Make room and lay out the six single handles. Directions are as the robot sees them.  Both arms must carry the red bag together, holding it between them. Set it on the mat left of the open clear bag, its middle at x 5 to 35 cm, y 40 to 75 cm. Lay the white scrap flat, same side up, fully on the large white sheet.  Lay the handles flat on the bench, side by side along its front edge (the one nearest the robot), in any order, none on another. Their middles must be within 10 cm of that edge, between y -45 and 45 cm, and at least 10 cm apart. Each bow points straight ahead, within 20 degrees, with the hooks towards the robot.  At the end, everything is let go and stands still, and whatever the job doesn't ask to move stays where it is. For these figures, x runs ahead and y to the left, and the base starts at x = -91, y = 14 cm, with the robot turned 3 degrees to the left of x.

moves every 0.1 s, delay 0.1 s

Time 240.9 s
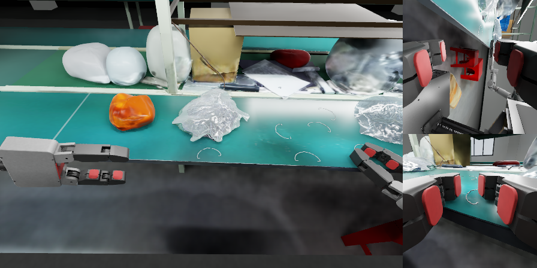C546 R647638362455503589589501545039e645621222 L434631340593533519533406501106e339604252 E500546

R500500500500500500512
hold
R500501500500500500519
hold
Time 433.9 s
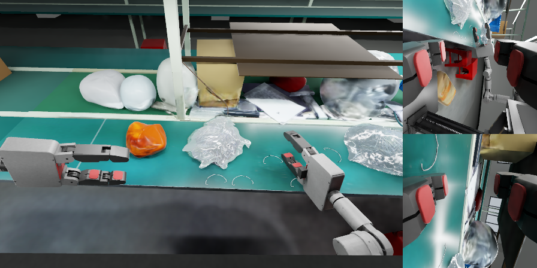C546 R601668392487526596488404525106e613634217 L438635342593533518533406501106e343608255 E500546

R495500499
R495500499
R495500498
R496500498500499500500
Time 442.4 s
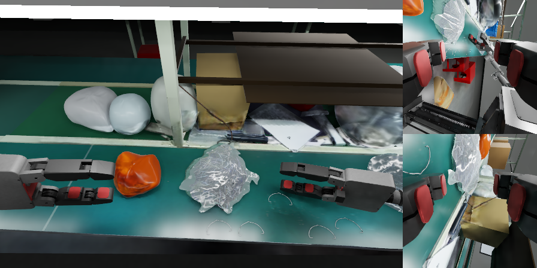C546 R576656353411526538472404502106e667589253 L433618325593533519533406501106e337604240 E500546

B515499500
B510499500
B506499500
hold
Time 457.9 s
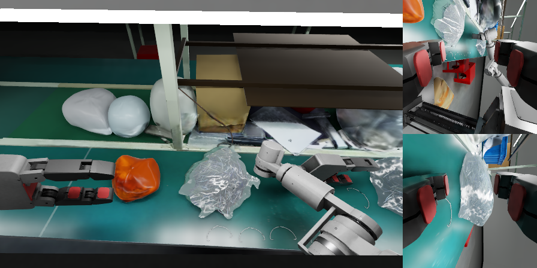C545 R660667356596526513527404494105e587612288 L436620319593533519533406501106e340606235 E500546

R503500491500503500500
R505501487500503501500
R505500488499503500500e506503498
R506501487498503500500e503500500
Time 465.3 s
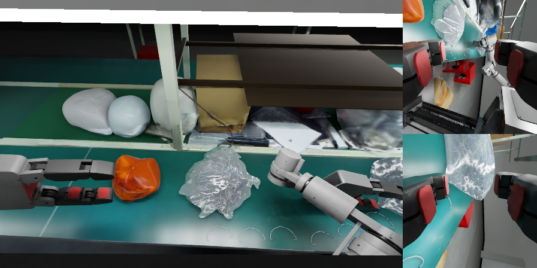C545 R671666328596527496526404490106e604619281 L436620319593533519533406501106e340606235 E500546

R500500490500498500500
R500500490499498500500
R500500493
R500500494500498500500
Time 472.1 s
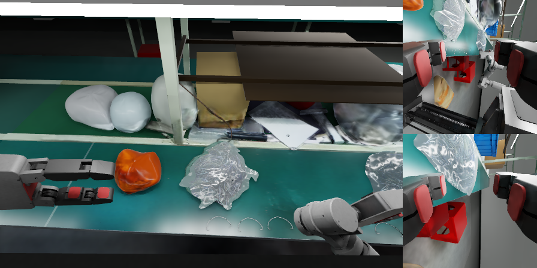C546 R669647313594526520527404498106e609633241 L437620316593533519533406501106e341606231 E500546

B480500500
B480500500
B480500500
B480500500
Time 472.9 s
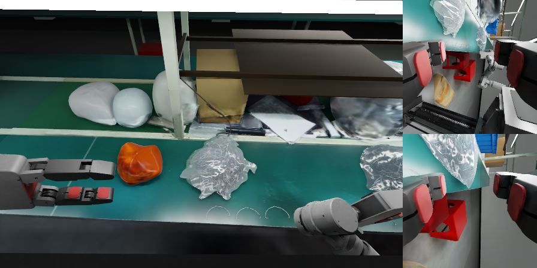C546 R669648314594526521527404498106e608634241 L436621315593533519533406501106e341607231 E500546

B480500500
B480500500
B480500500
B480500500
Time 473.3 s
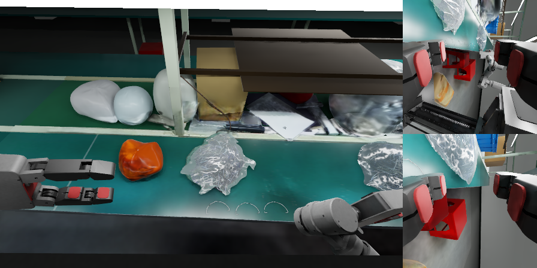C546 R668649312594526520527404498106e607635240 L435621316593533518533406501106e339607233 E500546

B480500500
B480500500
B479500500
B479500500
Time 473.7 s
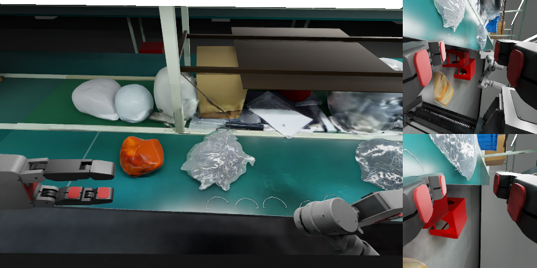C546 R669647312594526521527404498106e609633240 L436620314593533519533406501106e341606229 E500546

B479500500
B480500500
B480500500
B480500500
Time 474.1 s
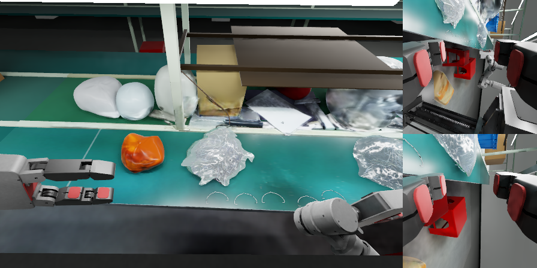C546 R669643310594526520527404498106e609629238 L437616313593533519533406501106e341602229 E500546

B480500500
B480500500
B480500500
B480500500
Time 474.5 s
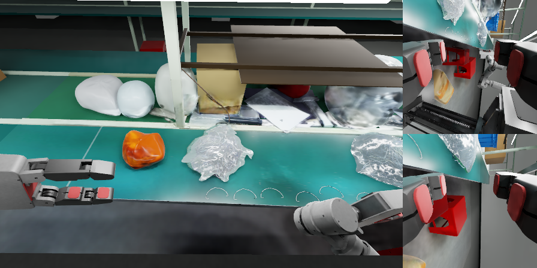C546 R669647311594526520527404498106e608633239 L436619315593533518533406501106e340605231 E500546

B480500500
B485500500
B490500500
B495500500
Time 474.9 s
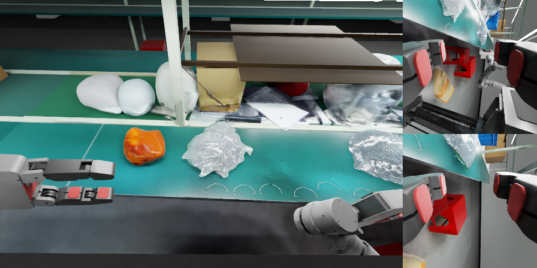C546 R668649313594526521527404498106e607635241 L435622315593533519533406501106e339608231 E500546

hold
hold
hold
hold
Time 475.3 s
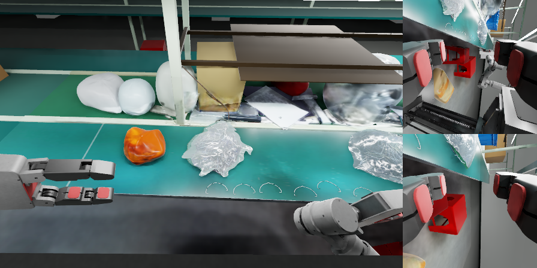C546 R668649313594526521527404498106e607635241 L435622316593533519533406501106e339608231 E500546

hold
hold
hold
hold
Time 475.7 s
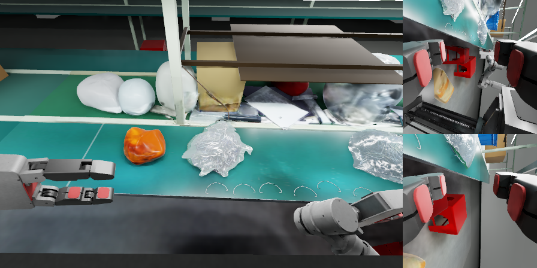C546 R668649313594526521527404498106e607635241 L435622316593533519533406501106e339608231 E500546

hold
hold
hold
hold
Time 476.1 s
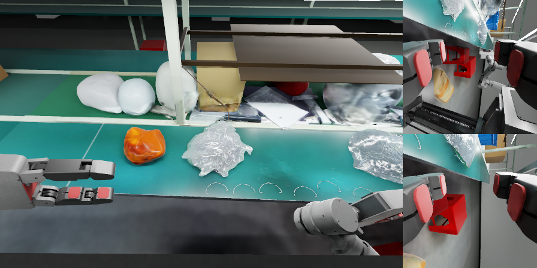C546 R668649313594526521527404498106e607635241 L435622316593533519533406501106e339608231 E500546

hold
hold
hold
hold
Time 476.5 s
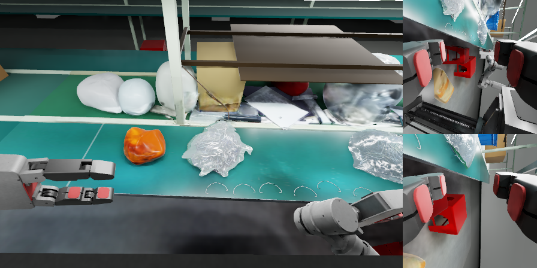C546 R668649313594526521527404498106e607635241 L435622316593533519533406501106e339608231 E500546

done
